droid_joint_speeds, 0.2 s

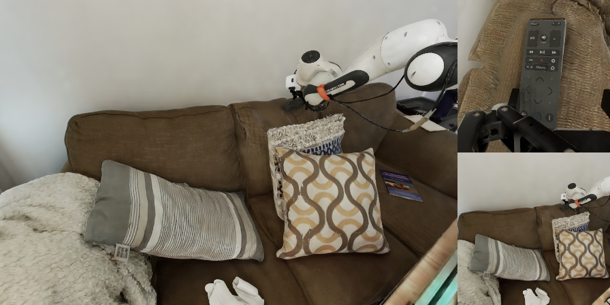R joints -9 65 -4 -56 -40 144 -76, 859 -236 547, 37 -51 -78, -93 -16 -33, 87. Camera 144 674 947, 69 -45 -57, -51 -86 5

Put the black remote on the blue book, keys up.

[-0.01, 0.12, 0.00, 0.14, 0.02, -0.02, -0.03, 0.00]
